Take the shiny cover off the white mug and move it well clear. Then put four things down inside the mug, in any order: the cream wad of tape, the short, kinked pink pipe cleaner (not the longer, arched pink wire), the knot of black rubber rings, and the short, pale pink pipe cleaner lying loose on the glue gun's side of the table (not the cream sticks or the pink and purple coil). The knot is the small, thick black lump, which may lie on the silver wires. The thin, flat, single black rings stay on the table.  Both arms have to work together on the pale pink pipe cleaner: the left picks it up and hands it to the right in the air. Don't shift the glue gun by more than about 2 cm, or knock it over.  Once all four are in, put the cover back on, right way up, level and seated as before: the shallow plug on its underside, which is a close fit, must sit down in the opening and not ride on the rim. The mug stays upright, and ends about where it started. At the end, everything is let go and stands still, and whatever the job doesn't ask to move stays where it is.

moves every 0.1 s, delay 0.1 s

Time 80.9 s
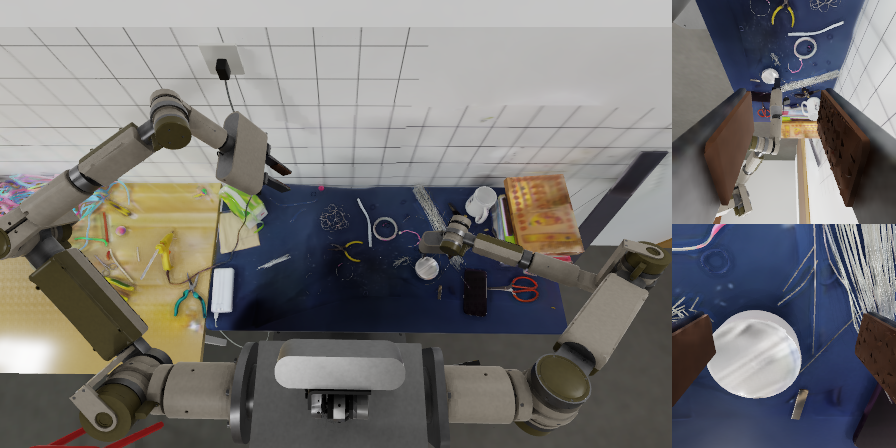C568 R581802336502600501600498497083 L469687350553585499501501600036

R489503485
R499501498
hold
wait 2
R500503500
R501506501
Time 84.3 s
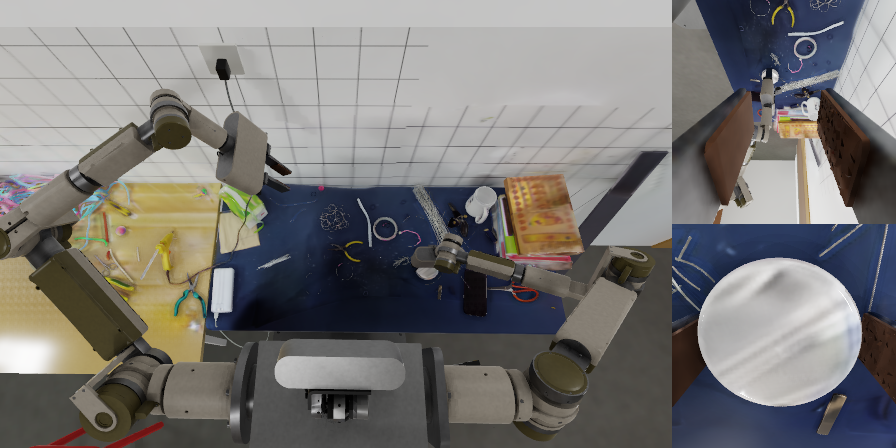C568 R578812330500600501600500499080 L469687350553585499501501600036

R500500500500500500490
R500500500500500500490
R500500500500500500490
R500500500500500500495
R500500500500500500495
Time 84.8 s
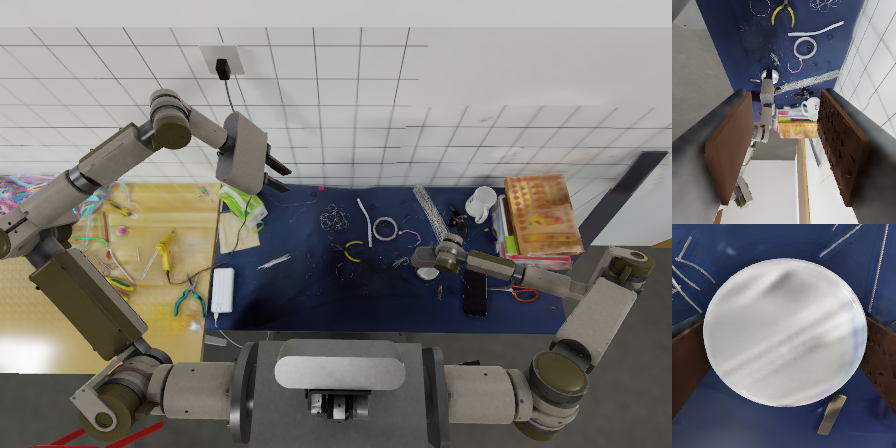C568 R578812330500600501600500499076 L469687350553585499501501600036

R500494500500500500495
R500488500500500500505
R512479514
R524471529502500500500
R529468536504501500500
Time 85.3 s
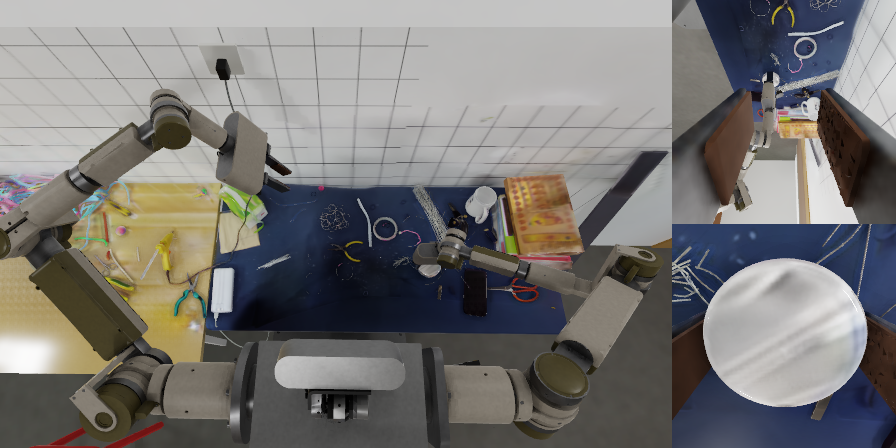C568 R581804335499600501600501500076 L469687350553585499501501600036

R528468535504501500500
R529468535504501500500
R529468535503501500500
R528469534503501500500
R527469533503500500500
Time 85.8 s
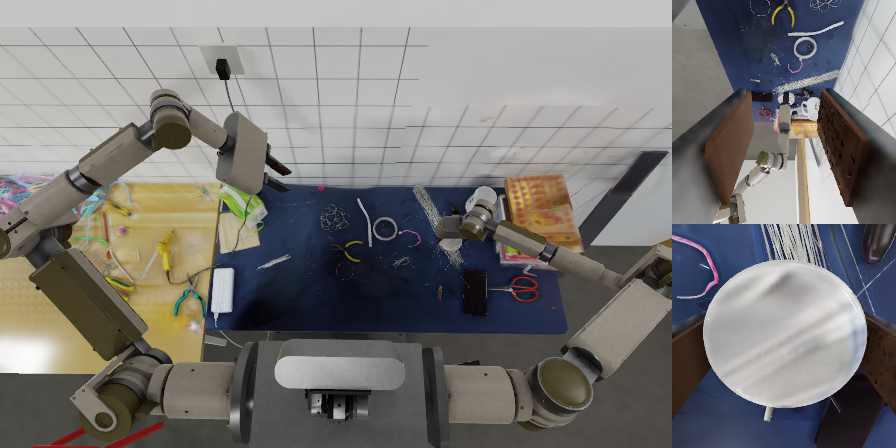C568 R596788353499600507600501500076 L469687350553585499501501600036

R528469534503500500500
R527469534504501500500
R516481520
R504494506
hold
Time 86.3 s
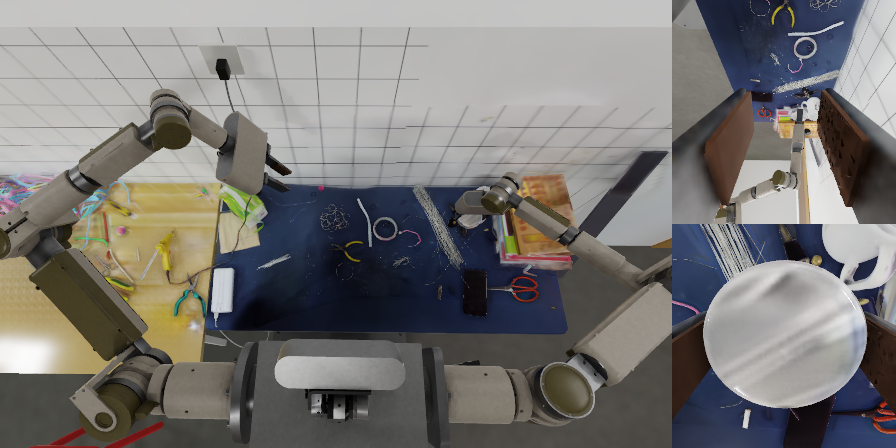C568 R607777365500599511600500499076 L469687350553585499501501600036

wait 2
R505501508
R519503527502500500500
R534504547505500500500
R544504554507500500500
R544502546506500500500
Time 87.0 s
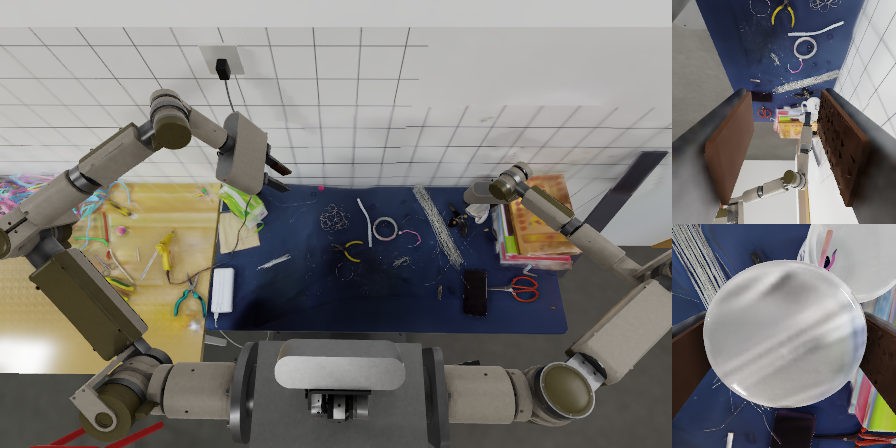C568 R620779381499598517600501500076 L469687350553585499501501600036

R532501530504501499500
R513500512
R501500502
hold
hold
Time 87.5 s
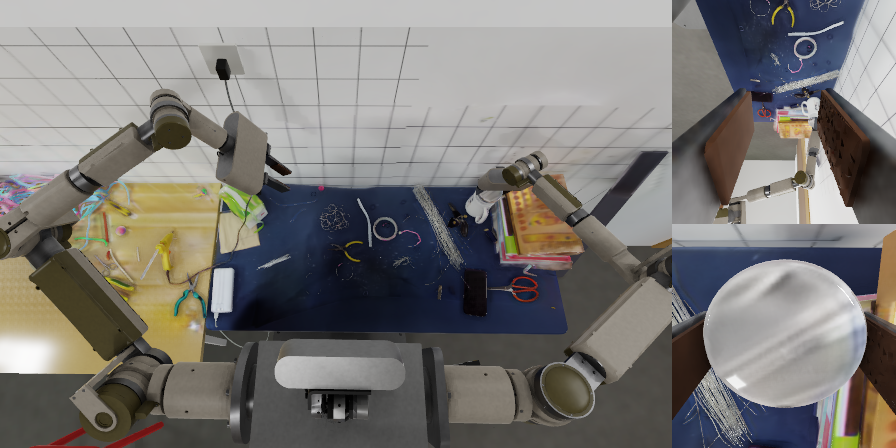C568 R628779389501598521600500499076 L469687350553585499501501600036

hold
R500501501
R500502501
R500502500
R500502500
R501503500
R501503500
R500503500
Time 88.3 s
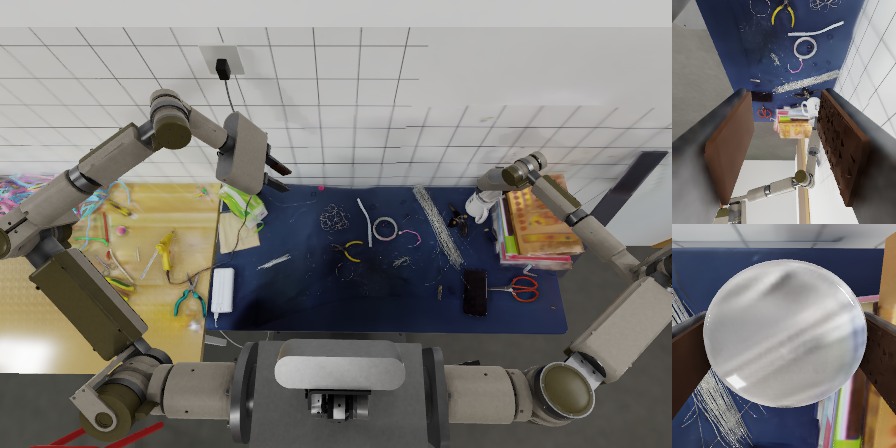C568 R629780389501598521600500499076 L469687350553585499501501600036

R500503500
R500503500
R500502500
R500502500
R500503500
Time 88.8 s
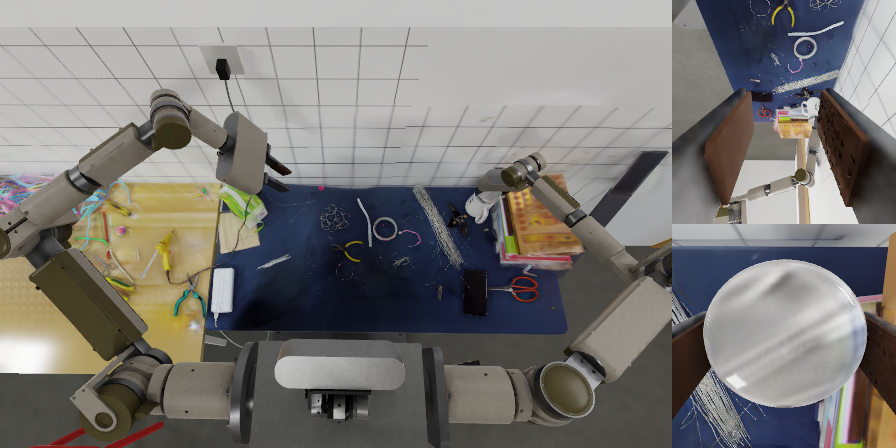C568 R629781389501598521600500499076 L469687350553585499501501600036

R500503500
R500503500
R500503500
R500502500
R500502500
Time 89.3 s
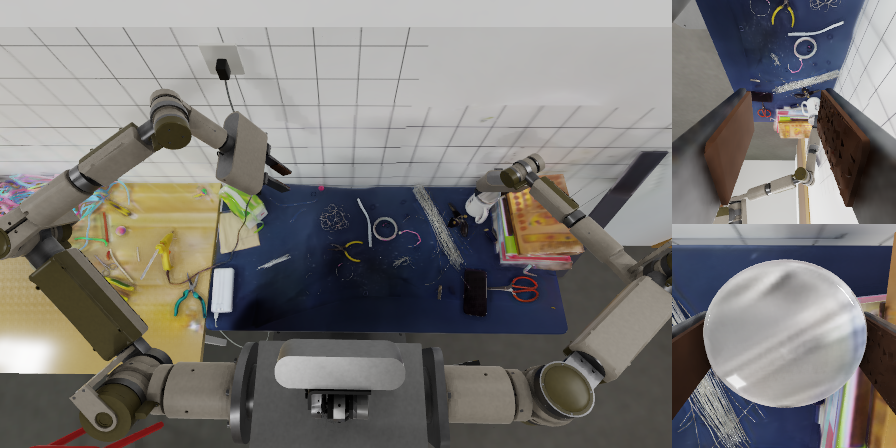C568 R629782389501598521600500499076 L469687350553585499501501600036

hold
R500501498
R500500498
R500500498499500500500
R500501498
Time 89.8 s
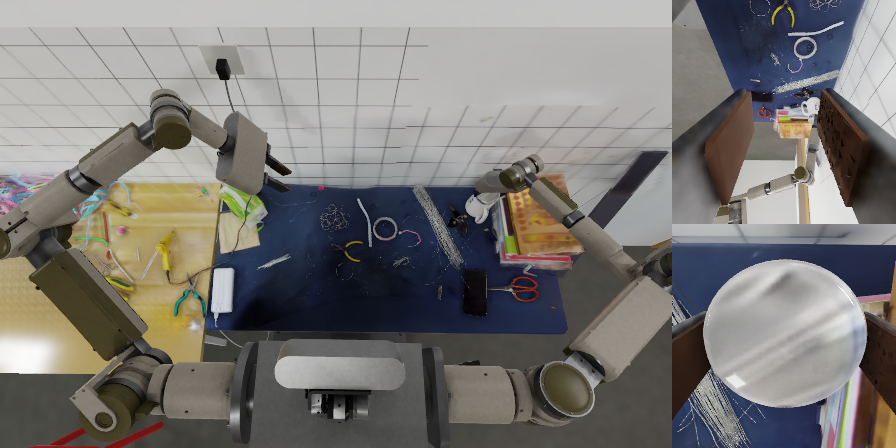C568 R628783389500598521600500499076 L469687350553585499501501600036

R499501497
R500500497499500500500
R500501499496500500500
R499502501495500500500
R498502502495500501500
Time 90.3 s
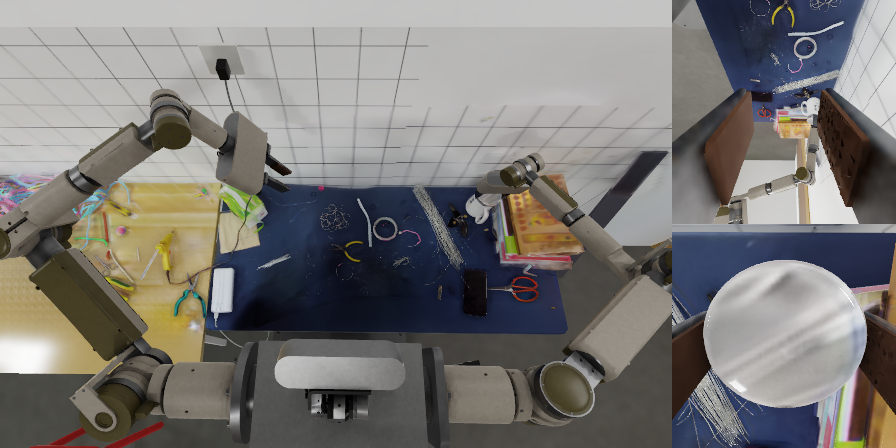C568 R629783387501599516600500499076 L469687350553585499501501600036

R499502502494500501500
R500501502496500500500
R499501502496500500500
R499502501495500500500
R498502502495500500500
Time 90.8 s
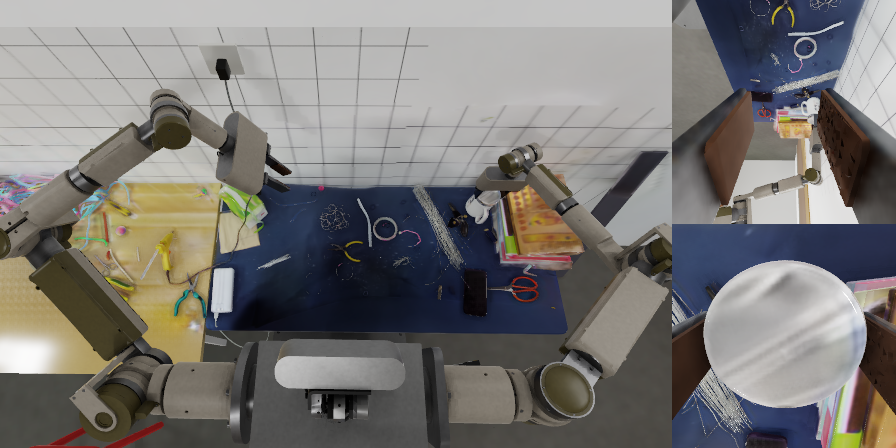C568 R629784388500600507600500499076 L469687350553585499501501600036

R499502501494500500500
R499501501495500500500
R499501502
R499502501
R499503500
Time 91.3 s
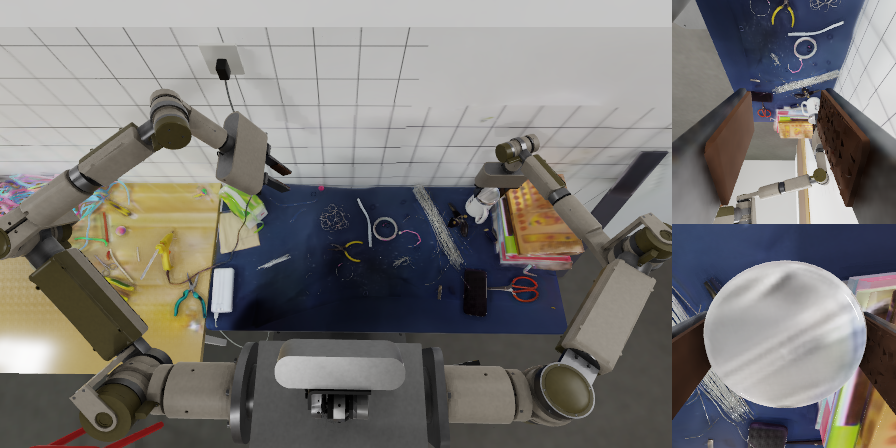C568 R629785389500600500600500498076 L469687350553585499501501600036

R500503500
R500500500
R500500500
R500500500
R500499499
R500499499
hold
R500500500500500500514
R500500500500500500508
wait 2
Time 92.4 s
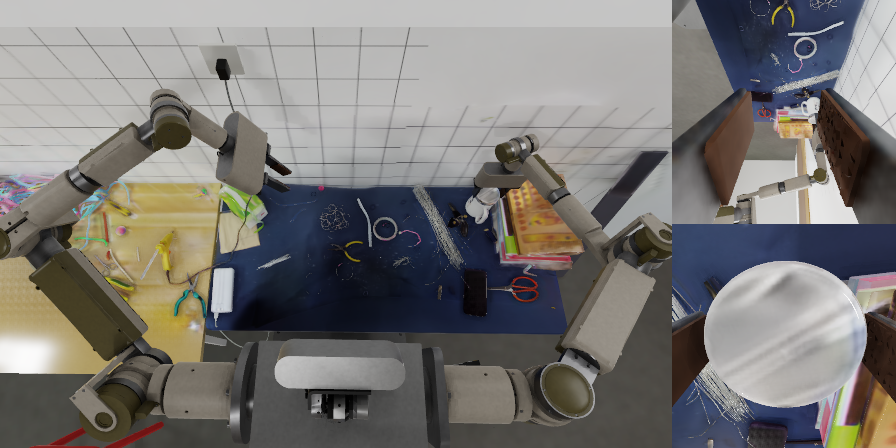C568 R629785389500600500600500499083 L469687350553585499501501600036

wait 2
R500488500
R500476500
R500460502
R500449502
R500467502
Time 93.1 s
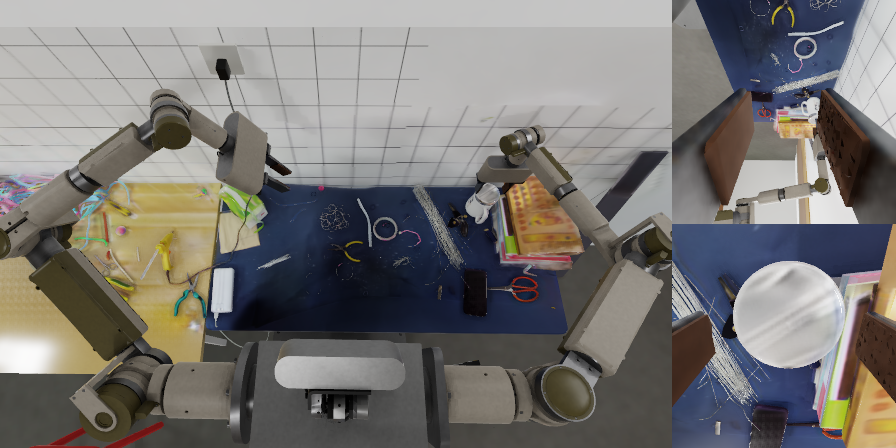C568 R628770388500600499600500499083 L469687350553585499501501600036

R500492502
hold
hold
hold
hold
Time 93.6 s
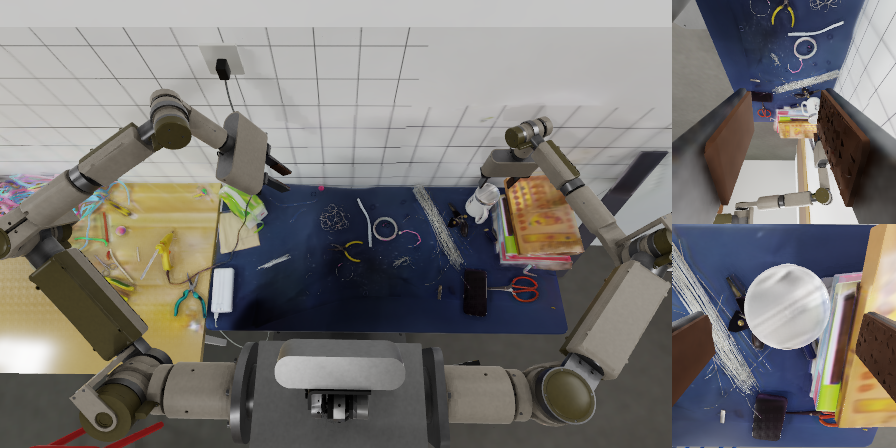C568 R628767389500600500600500499083 L469687350553585499501501600036

hold
hold
hold
hold
hold
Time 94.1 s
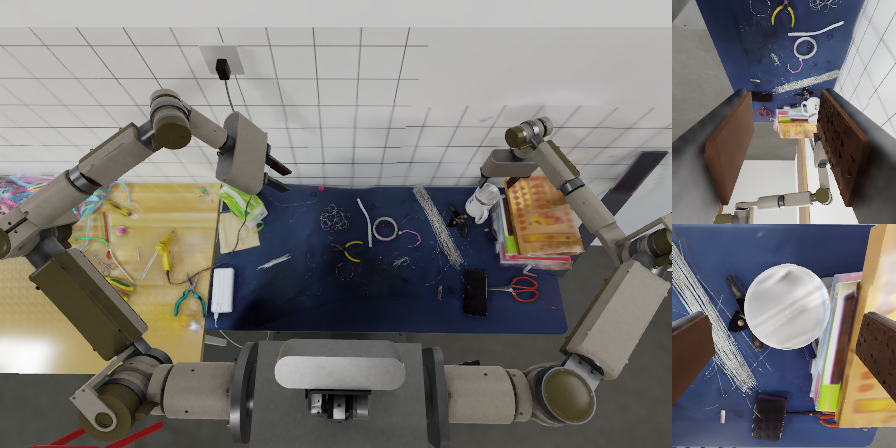C568 R628767389500600500600500499083 L469687350553585499501501600036

hold
hold
hold
hold
hold
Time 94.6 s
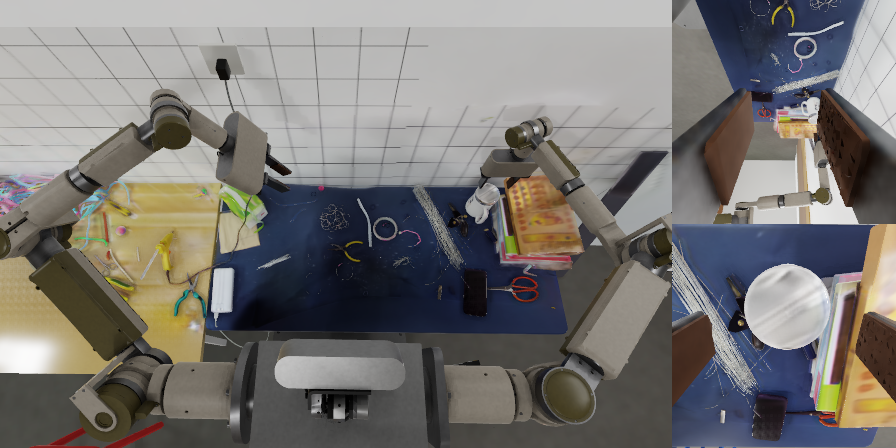C568 R628767389500600500600500499083 L469687350553585499501501600036

done
